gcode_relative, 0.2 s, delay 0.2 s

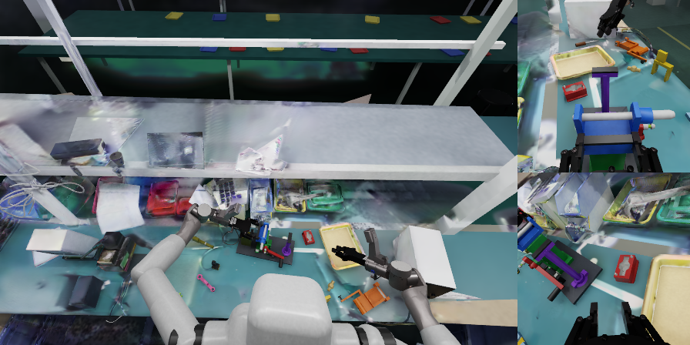R 367 -287 156, 56 66 -50, 50 -75 -43, 28. L 442 62 163, -19 -93 -33, -98 20 0, 56. Camera -52 57 1192, 63 0 -77, 2 -100 1

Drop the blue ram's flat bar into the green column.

T1 G91 G1 X0.0 Y0.0 Z0.0 A0.0 B0.0 C0.0 S28.8
T2 G91 G1 X-0.1 Y-0.4 Z-0.9 A0.1 B0.1 C0.0 S20.7
